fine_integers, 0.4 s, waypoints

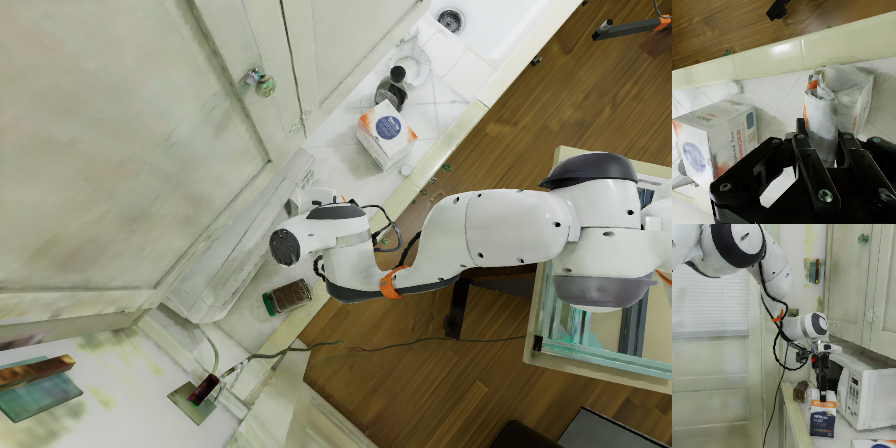R 618 26 140, -28 -39 -88, 57 67 -47, 19. Camera 612 209 1201, 3 -14 -99, -98 -21 1
61779,2623,14016,-10027,-27484,7130,1949

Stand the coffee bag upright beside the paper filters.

61697,2742,18628,-10001,-27466,7048,4
